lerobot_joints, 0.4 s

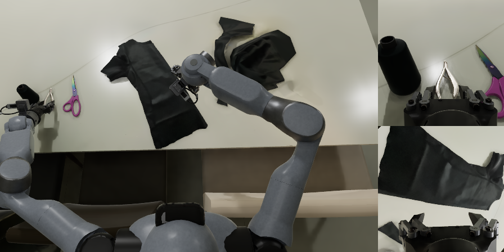R joints -130 -70 101 78 11 -10 -62, 649 1 237, 44 18 -88, 58 69 44, 88. L joints 160 33 -83 -39 -109 7 19, 693 645 22, 76 2 -65, 3 -100 0, 46. Camera -15 -19 1259, 41 0 -91, -2 -100 -1
{"right_j1.pos": -129.6, "right_j2.pos": -69.6, "right_j3.pos": 100.8, "right_j4.pos": 78.1, "right_j5.pos": 10.9, "right_j6.pos": -10.3, "right_j7.pos": -61.5, "right_grip.pos": 98, "left_j1.pos": 159.7, "left_j2.pos": 32.8, "left_j3.pos": -83.0, "left_j4.pos": -38.6, "left_j5.pos": -109.0, "left_j6.pos": 7.2, "left_j7.pos": 19.3, "left_grip.pos": 52}

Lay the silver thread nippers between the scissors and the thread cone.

{"right_j1.pos": -129.6, "right_j2.pos": -69.6, "right_j3.pos": 100.8, "right_j4.pos": 78.1, "right_j5.pos": 10.9, "right_j6.pos": -10.3, "right_j7.pos": -61.5, "right_grip.pos": 100, "left_j1.pos": 159.3, "left_j2.pos": 34.4, "left_j3.pos": -78.0, "left_j4.pos": -37.4, "left_j5.pos": -113.2, "left_j6.pos": 5.2, "left_j7.pos": 20.0, "left_grip.pos": 1}
